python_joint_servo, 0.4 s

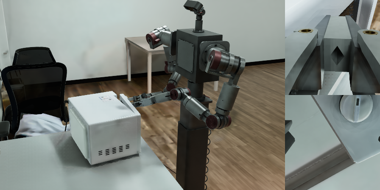R joints 74 -96 -113 -77 -133 43 -18, 363 -249 175, 99 11 0, -9 86 50, 75. L joints 73 92 -40 -102 -4 45 -10, 357 -30 232, 42 -80 -42, -89 -46 -1, 0. Camera 941 1739 977, -32 -88 -34, -94 34 0
right.servo_j([1.292, -1.682, -1.981, -1.351, -2.316, 0.751, -0.312])
right.gripper.move(0.075)
left.servo_j([1.278, 1.600, -0.700, -1.777, -0.065, 0.783, -0.181])
left.gripper.move(0.000)

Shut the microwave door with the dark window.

right.servo_j([1.296, -1.676, -1.980, -1.349, -2.316, 0.754, -0.306])
left.servo_j([1.274, 1.630, -0.713, -1.754, -0.032, 0.791, -0.195])
